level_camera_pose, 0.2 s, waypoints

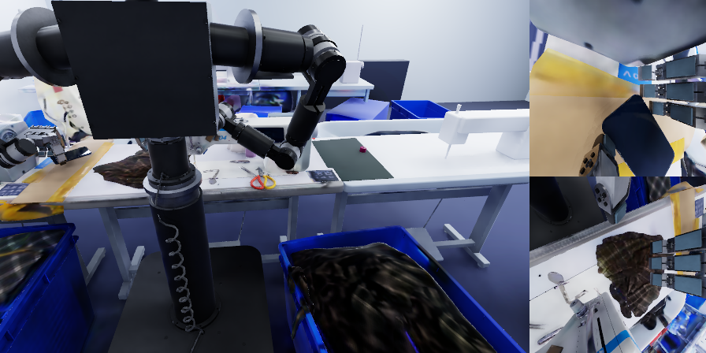R -417 457 1004, 8 99 8, 46 4 -89, 78, tips -110 -53 139, -133 -141 138, -108 -162 138, -83 -179 130. L -943 573 1187, -1 100 2, -77 -2 64, 53, tips -108 44 144, -130 139 133, -91 140 132, -63 153 126. Camera 621, 0 49 87, 100 0 0
R396614501508599508546504411078t500500500i500500500m500500500r500500500 L264643547499600502423498564053t500500500i500500500m500500500r500500500

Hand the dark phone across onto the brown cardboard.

R396615500509599508546503411077m499499500 L264645547499600503423498564051
